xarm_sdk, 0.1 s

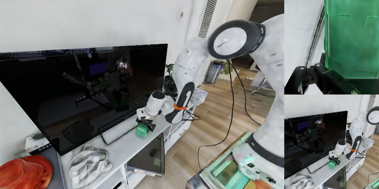R 469 335 67, 21 15 -97, -81 -53 -26, 81. Camera 49 577 684, 74 -40 -54, -47 -88 2
arm.set_servo_cartesian([468.8, 334.9, 66.8, -165.1, 0.6, -56.7])
arm.set_gripper_position(788)

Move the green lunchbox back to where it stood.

arm.set_servo_cartesian([507.5, 329.4, 79.2, -163.6, -0.6, -63.7])
arm.set_gripper_position(401)
